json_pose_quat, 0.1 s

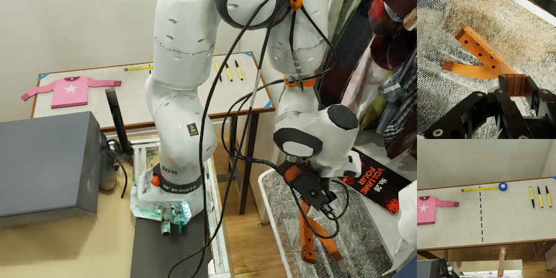R -20 -350 25, 0 0 -100, 82 57 0, 27. Camera -564 -47 932, 65 -2 -76, -3 -100 0
{"arm": {"position": [-0.020, -0.350, 0.025], "rotation": [0.000, -0.465, -0.885, -0.001], "gripper": 0.027}}

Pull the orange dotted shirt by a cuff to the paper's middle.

{"arm": {"position": [-0.024, -0.346, 0.094], "rotation": [0.001, -0.459, -0.888, -0.003], "gripper": 0.000}}
